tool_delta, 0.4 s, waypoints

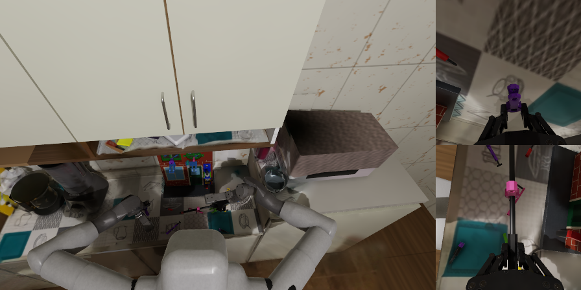R 6 1099 497, -54 84 10, -22 -25 94, 15. L -378 1174 515, -6 93 36, -83 16 -54, 21. Camera 1231, 2 77 63, 100 -2 0

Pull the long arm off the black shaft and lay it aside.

R500500500500500500485 L501513520487485516479
